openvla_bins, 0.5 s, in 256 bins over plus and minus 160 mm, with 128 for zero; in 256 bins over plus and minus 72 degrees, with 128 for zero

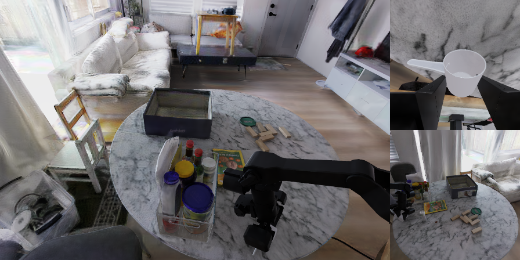R 220 301 554, 27 88 40, 58 -48 66, 42. Camera 595, 6 -78 -63

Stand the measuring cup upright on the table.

136 108 120 155 112 157 112
